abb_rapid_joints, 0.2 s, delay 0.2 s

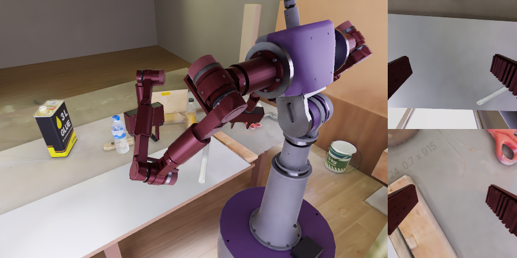R joints 153 -89 -151 -108 9 123 95, 303 -92 72, 43 -19 -88, -55 -83 -8, 78. L joints 34 67 -64 -111 -41 128 -42, 379 421 158, -1 2 -100, 3 -100 -2, 92. Camera -460 801 804, 67 -51 -55, -61 -79 0
T_ROB_R: MoveAbsJ [152.6,-89.1,-151.3,-108.0,8.5,123.5,95.5], vmax, fine, tool0;
T_ROB_R: g_MoveTo 78.3;
T_ROB_L: MoveAbsJ [34.3,66.9,-64.1,-111.4,-41.2,128.3,-41.7], vmax, fine, tool0;
T_ROB_L: g_MoveTo 92.0;

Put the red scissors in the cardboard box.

T_ROB_R: MoveAbsJ [151.1,-76.1,-163.9,-118.1,-9.6,121.8,90.9], vmax, fine, tool0;
T_ROB_R: g_MoveTo 91.9;
